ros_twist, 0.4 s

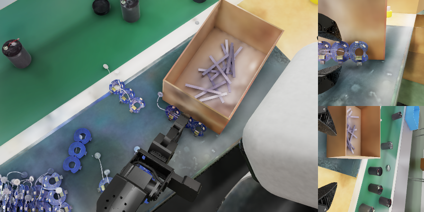R 261 -446 222, 75 31 -58, 37 -93 -2, 92. L 298 -45 47, 28 -80 -54, -18 51 -84, 52. Camera 130 169 958, 26 -20 -95, -60 -80 0

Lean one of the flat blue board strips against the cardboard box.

right_twist: {linear: {x: 0.000, y: 0.000, z: 0.000}, angular: {x: 0.00, y: 0.00, z: 0.00}}
right_gripper: {position: 0.092}
left_twist: {linear: {x: 0.012, y: -0.032, z: -0.028}, angular: {x: 0.00, y: 0.00, z: 0.00}}
left_gripper: {position: 0.043}
